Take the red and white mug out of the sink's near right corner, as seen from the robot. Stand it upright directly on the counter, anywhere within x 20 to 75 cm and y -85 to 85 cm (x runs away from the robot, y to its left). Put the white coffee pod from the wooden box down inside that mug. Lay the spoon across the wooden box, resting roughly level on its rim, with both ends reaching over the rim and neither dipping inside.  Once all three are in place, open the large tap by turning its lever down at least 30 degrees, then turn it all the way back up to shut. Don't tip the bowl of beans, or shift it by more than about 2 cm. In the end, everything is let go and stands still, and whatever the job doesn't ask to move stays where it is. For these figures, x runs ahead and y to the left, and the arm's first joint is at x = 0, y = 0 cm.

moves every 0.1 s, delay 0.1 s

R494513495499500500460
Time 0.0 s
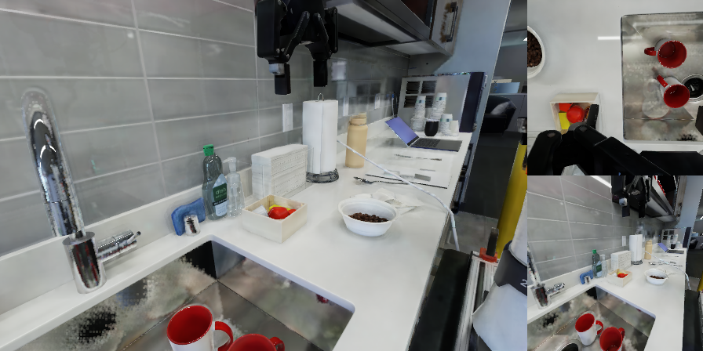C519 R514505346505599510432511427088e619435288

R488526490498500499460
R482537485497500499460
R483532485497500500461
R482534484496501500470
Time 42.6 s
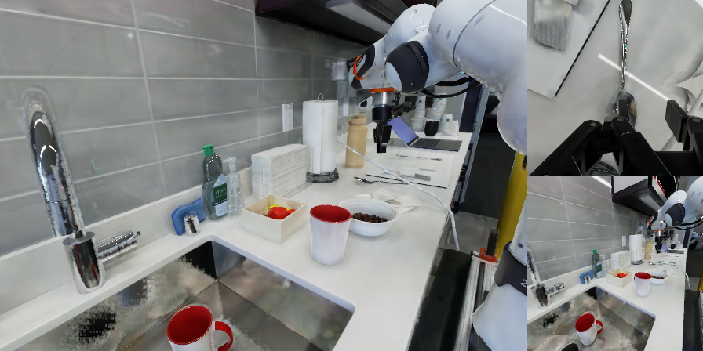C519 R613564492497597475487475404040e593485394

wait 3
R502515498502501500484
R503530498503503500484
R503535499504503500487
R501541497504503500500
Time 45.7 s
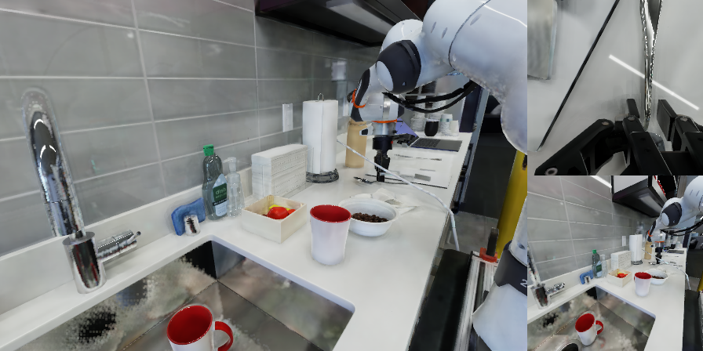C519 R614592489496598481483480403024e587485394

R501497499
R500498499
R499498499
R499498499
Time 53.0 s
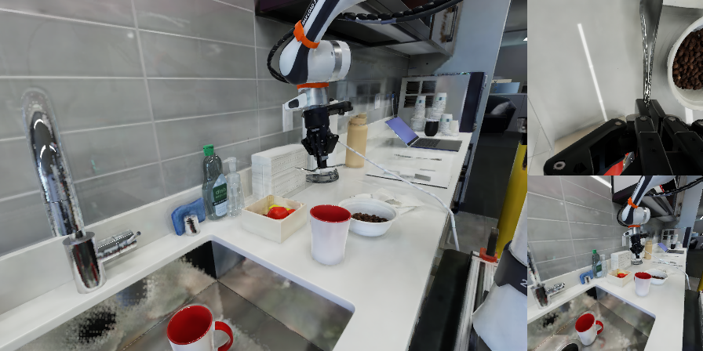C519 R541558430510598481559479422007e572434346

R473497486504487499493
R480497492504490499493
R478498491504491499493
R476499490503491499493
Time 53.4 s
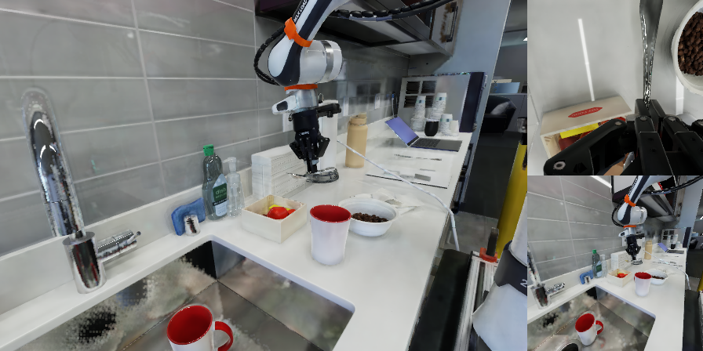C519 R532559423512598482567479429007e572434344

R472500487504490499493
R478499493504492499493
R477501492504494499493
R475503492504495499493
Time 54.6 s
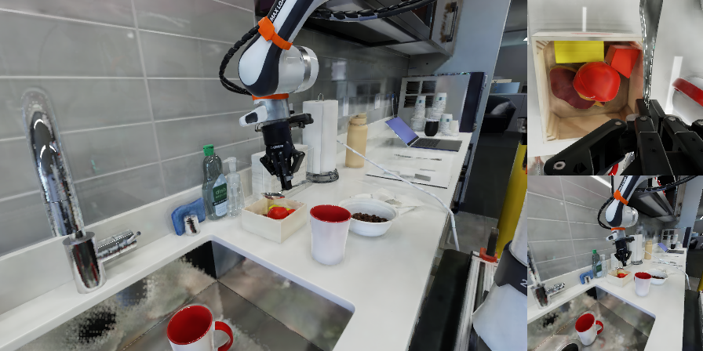C519 R513564406515598485578479441007e568433340

R487506509503503499493
R487506509503503499493
R487506509503503499493
R487505509503503499493
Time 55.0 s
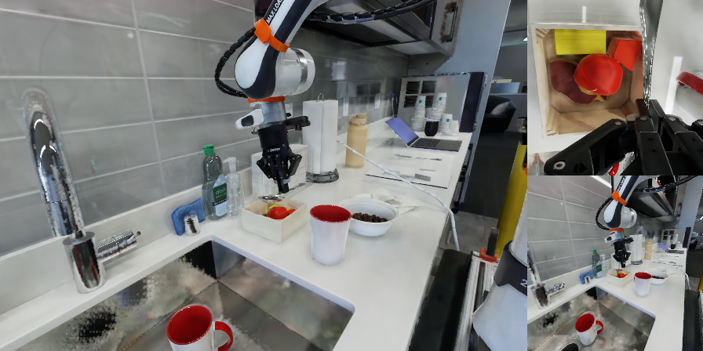C519 R511566404515598485578479441007e567434340

R489504511503503500493
R490503513503503500493
R492502514503503500493
R493502514503503500493
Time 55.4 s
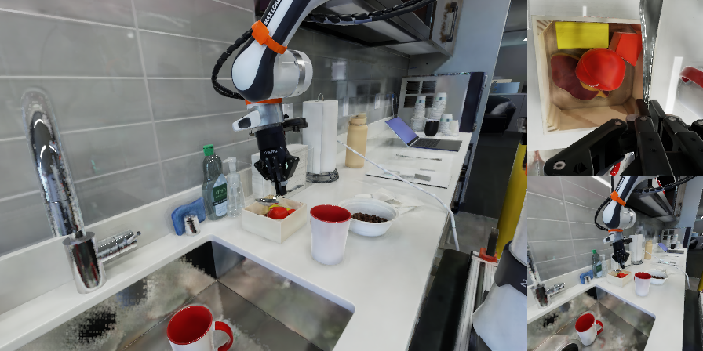C519 R510566403515598486578479441007e566434340

R493502514503503500493
R493502514502503500493
R495502513
R496501511
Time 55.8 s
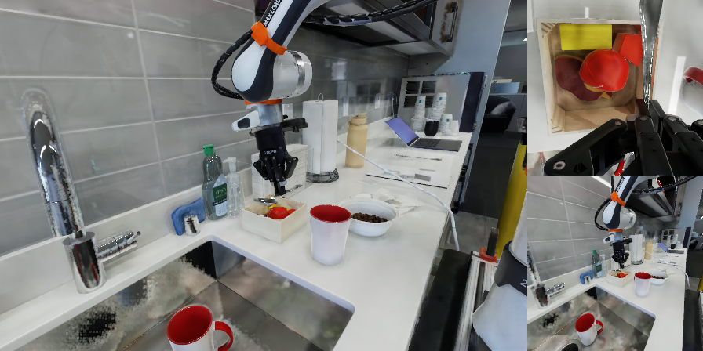C519 R509567404514598487577480439007e565434340

R498500509
R500500506
R501499503
R502499501
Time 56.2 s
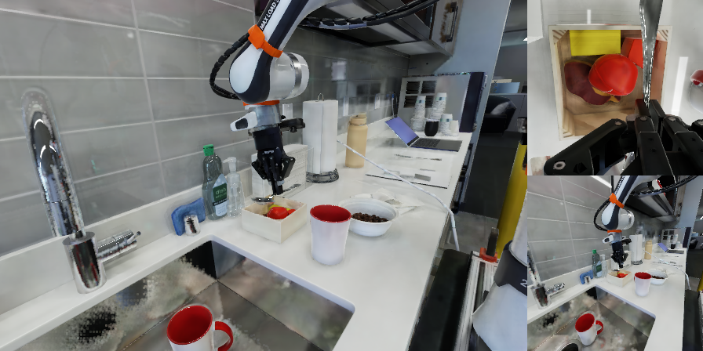C519 R508567407514598487576481438007e564435341

R502498499
R502498498
R502498498
R501498498
R501498498
R502498498
R502498498
R501498498
R501498498
R501498499
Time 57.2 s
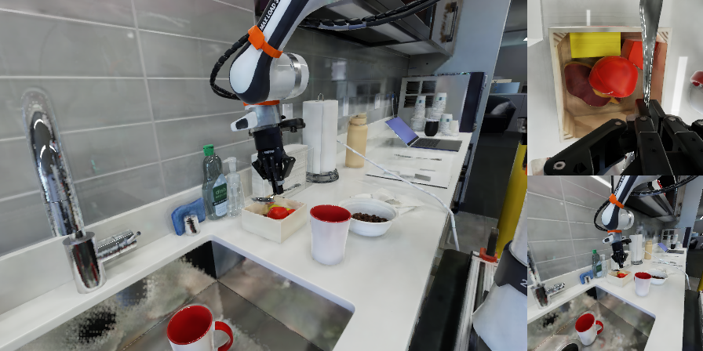C519 R508567407515598487576480438007e564435342

R500498499
hold
hold
hold
hold
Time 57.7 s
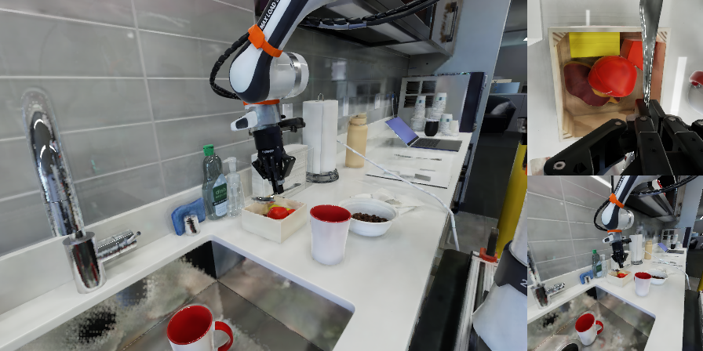C519 R508566407515598487576480438007e564435341

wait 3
R501509500
R501516500500499500493
R501520500
R500524501
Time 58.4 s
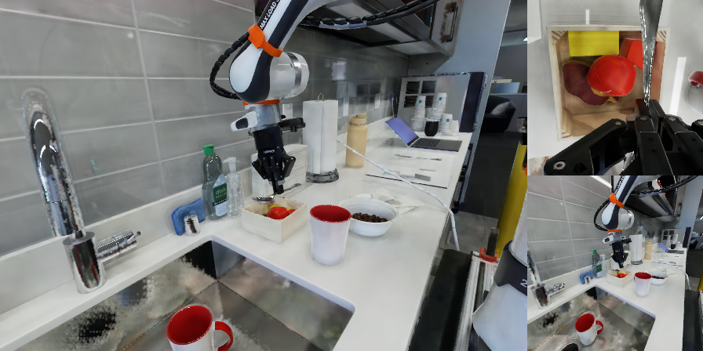C519 R509567406515598486577479439007e564435342

R498524502
R497523504
R496521504
R496520504
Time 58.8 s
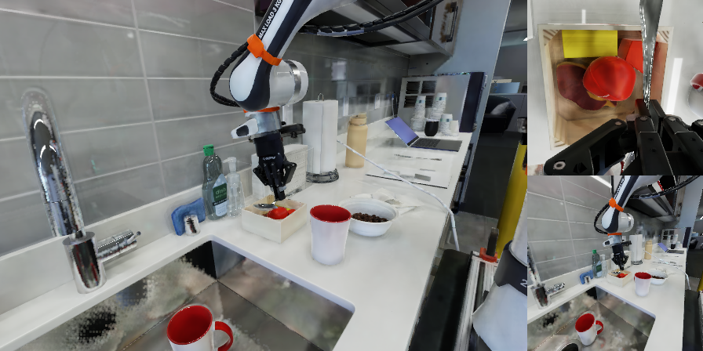C519 R509572405517598486577478440007e562437343

R496520504
R496519504
R496516504
R496513504
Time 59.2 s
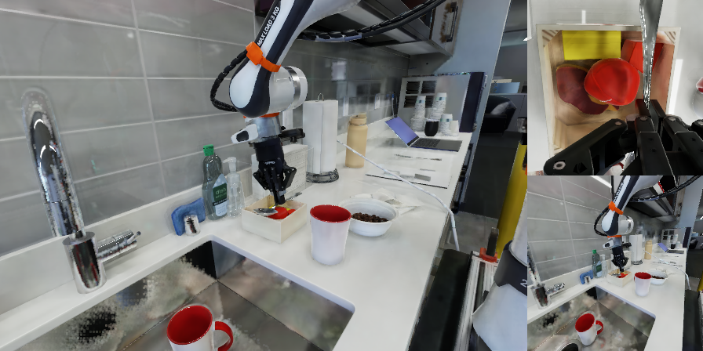C519 R509574406517598486577478440007e561438344

R496511504
R496510504
R497508503
R498506501
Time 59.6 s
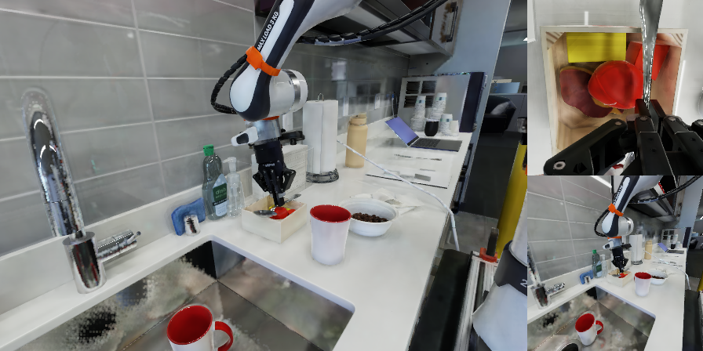C519 R509576407516598488577480440007e560438344

R498503500
R498501499
R498499499
hold
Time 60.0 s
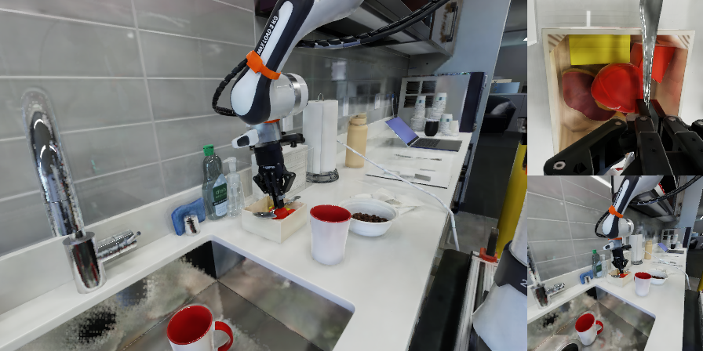C519 R508577407515598487577480439007e559439345

hold
R500499499500500500523
R500499500500500500523
R500499500500500500522
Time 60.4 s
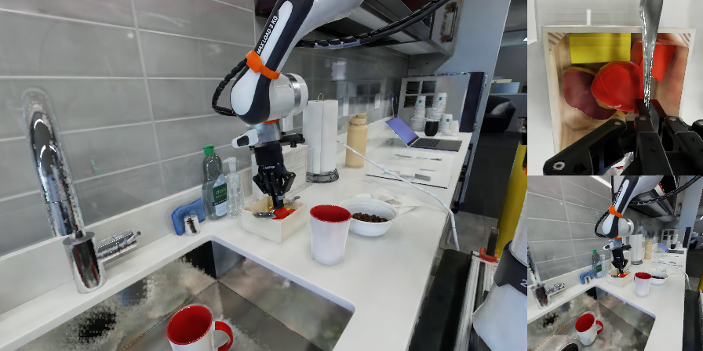C519 R508577407515598487577480439016e559439345

R500499500500500499513
R500499500500500499505
hold
hold
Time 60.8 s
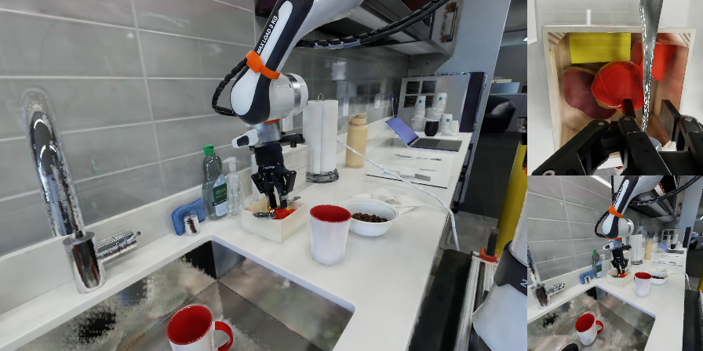C519 R508577407515598487577480439030e559439345

hold
hold
hold
hold
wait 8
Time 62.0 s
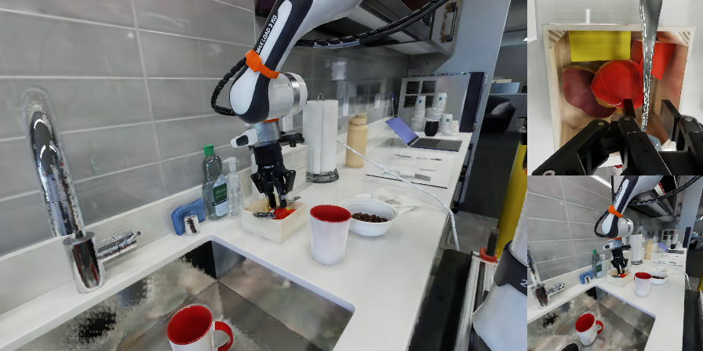C519 R508577406515598487577480440030e560439345

hold
R500477500501502500500
R498454499501503500500
R492448495502511501500
R487450491504517503500
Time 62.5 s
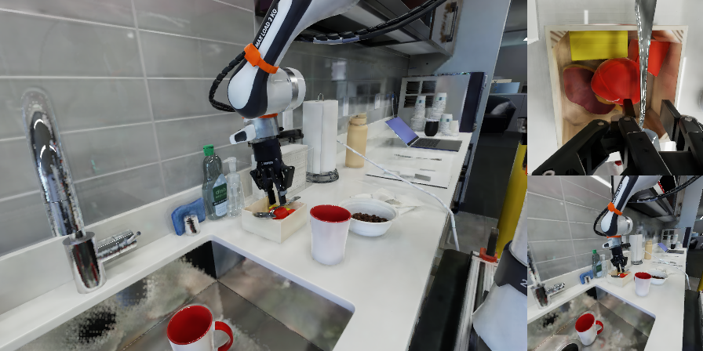C519 R507570407516598486574479436030e561437343

R485465487504522503500
R484479484504524503500
R483490483503526503500
R482495482502527504500
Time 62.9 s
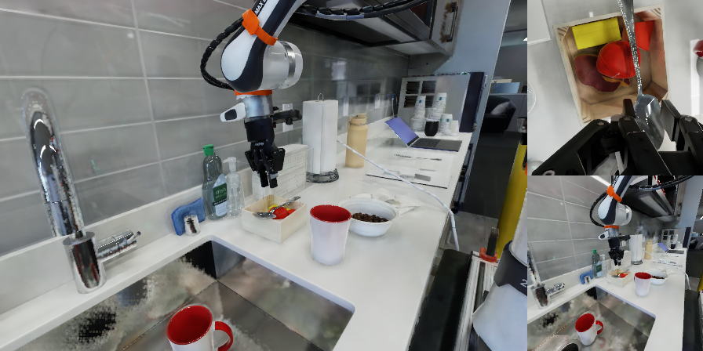C519 R501561404512599489558484420030e565434339

R481497482502527505500
R480497483503528506500
R479497484504528507500
R478497484505528507500
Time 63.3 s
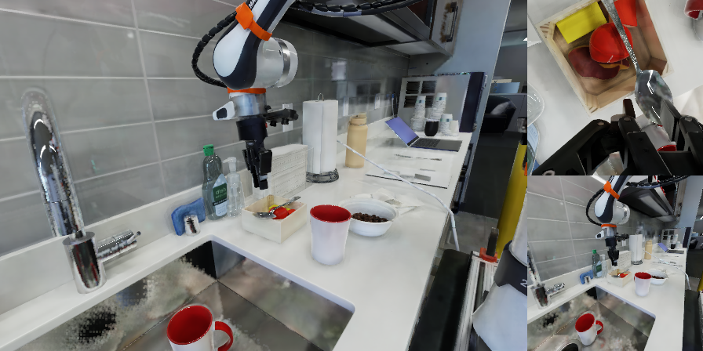C519 R495560400508599490535487407030e564434338

R479496484504528507500
R479496483504528507500
R478496483504527507500
R478496483504527507500
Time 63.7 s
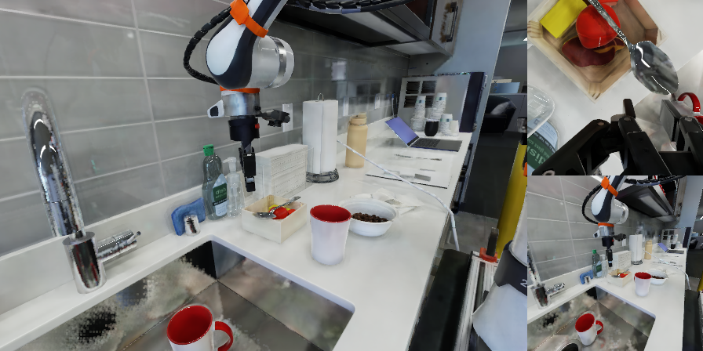C519 R488560397504600493509493401030e564433336

R477496482504528507500
R476496481504528507500
R475496480504528507500
R473496480504527507500
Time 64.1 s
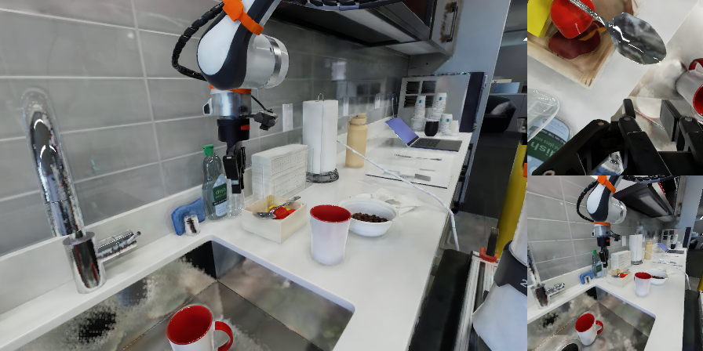C519 R480559393499600497482497402030e563433334

R471496478504527507500
R469497478505527506500
R466497477505525505500
R463498477505523505500
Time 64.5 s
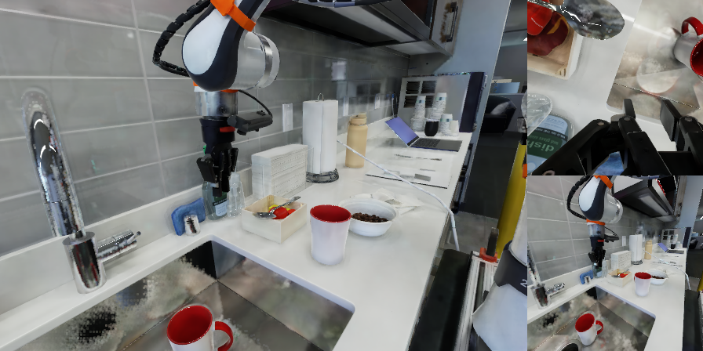C519 R471558385496600502456500410030e562433331

R466499481504519504500
R463501483504514504500
R460503484503511503500
R456504483503509503500
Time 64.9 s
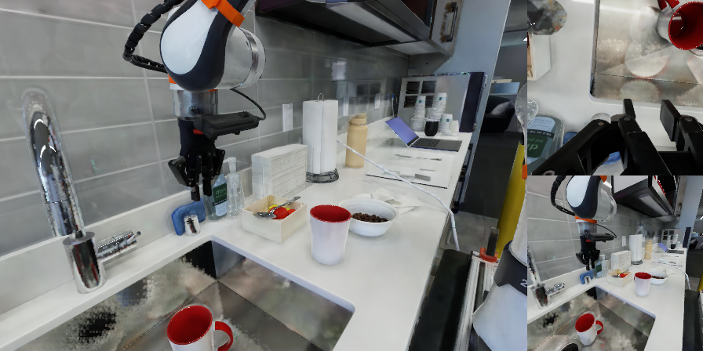C519 R461556378494600505441501419030e559434329

R465505488502507502500
R465505487502504501500
R464505486
R460504482
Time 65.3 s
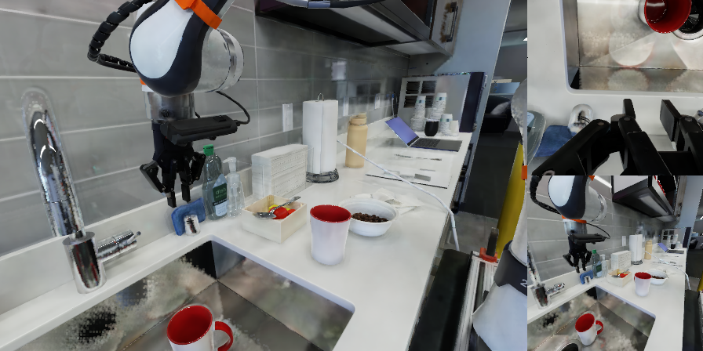C519 R451556372492599507437501422030e554437328

R469504486
R467507485
R466511484
R464512483
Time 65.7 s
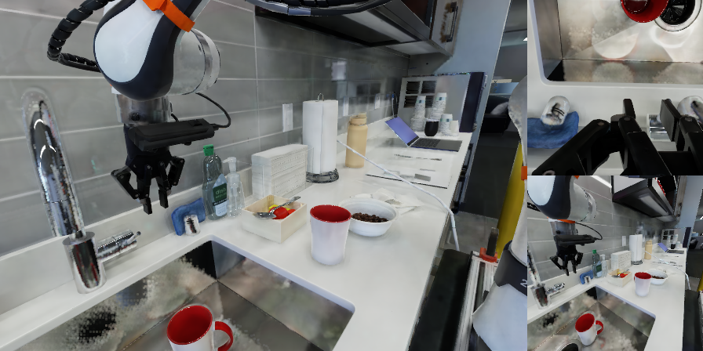C519 R441557366492599507437501423030e548440327

R472520489
R481526496
R489528502
R492526505
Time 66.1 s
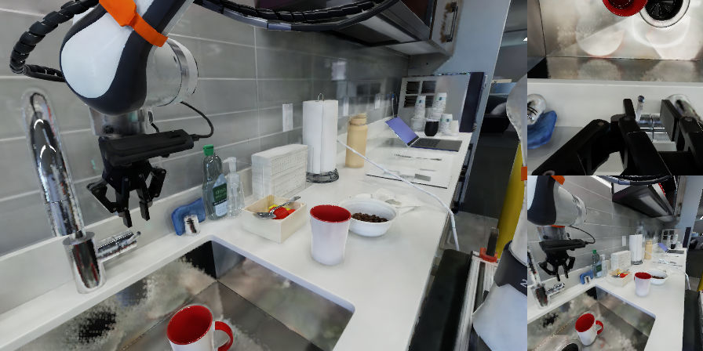C519 R435563362494600507437502422030e542444327

R493519505
R493515505
R493512504501500503500
R494512504501500503500
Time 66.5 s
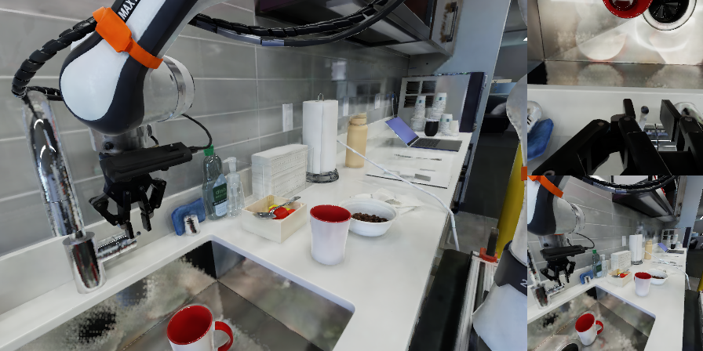C519 R434568362495600507437503422030e539447327

R495512504500500503500
R495513504
R495513503
R495510503
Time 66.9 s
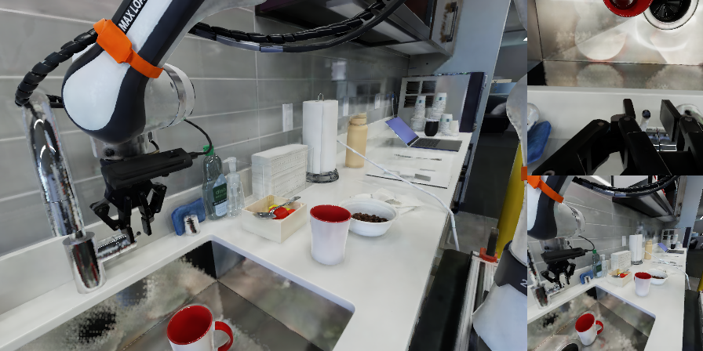C519 R434570362495600508437503422030e538448328

R495507503
R495504503
R495503503
R497503503
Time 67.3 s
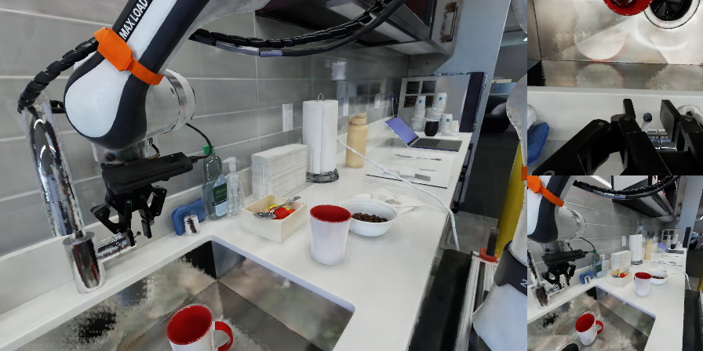C519 R433572363494599508437502422030e537449328

R499502501
hold
hold
R501500498
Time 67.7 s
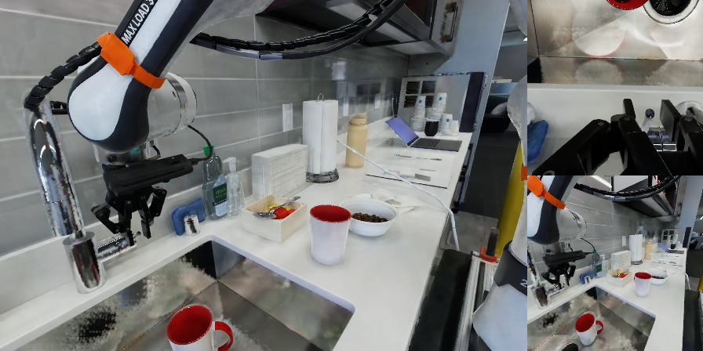C519 R433572364493599508437501423030e537449328

R501500498
hold
hold
hold
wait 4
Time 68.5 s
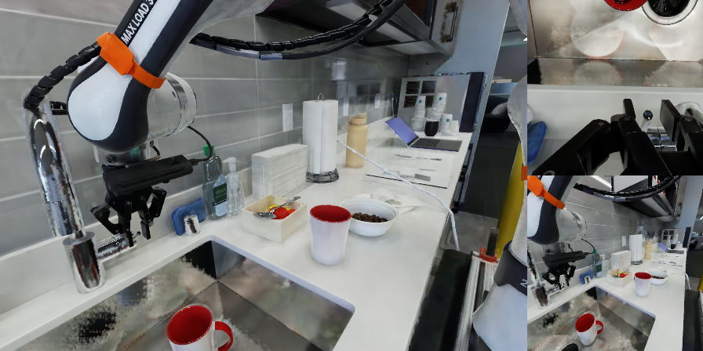C519 R433572363493599507437501423030e537449328

hold
R501499500500500500470
R501499501501500500470
R501499501501500500473
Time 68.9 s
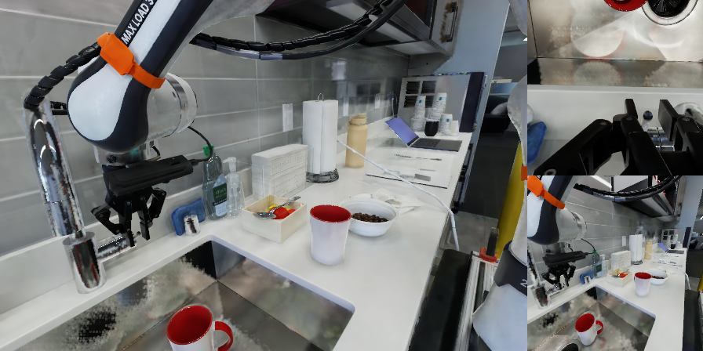C519 R433573363492599507437501422017e537449328

R501499501501500500483
R500499500500500500490
R500499500500500500490
R502505498502500502490
R504512497504500505490
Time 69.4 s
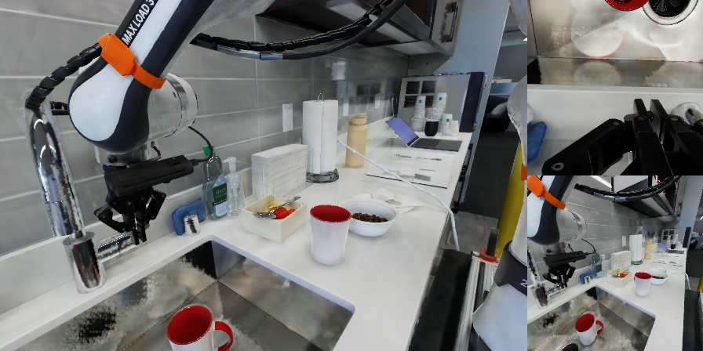C519 R433573363492599507437501422010e537449328

R504518497506500507490
R505524497507500507490
R504528498508501507490
R502530499508501507490
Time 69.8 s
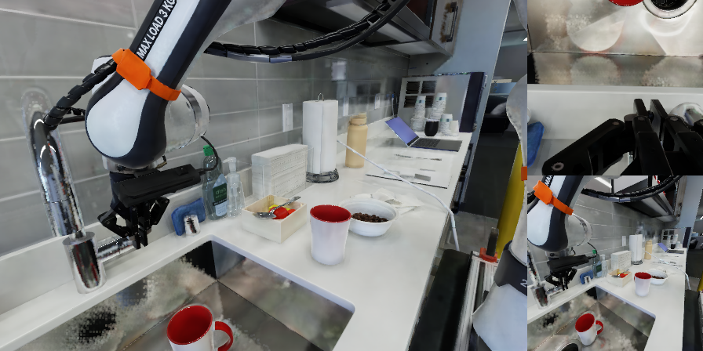C519 R434576363484598512438499422010e538448327

R501525500507501504490
R499525501506501503490
R498525502506501503490
R497526503506501503490
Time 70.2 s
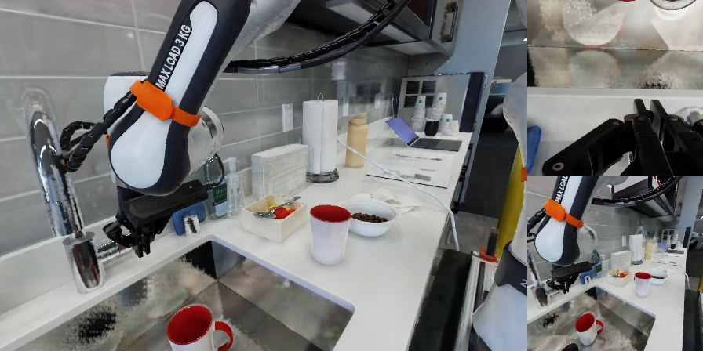C519 R434580362478596516437499422010e537449325

R497523503505501502490
R496522504505501501490
R495521504504501501490
R494520505505501502490
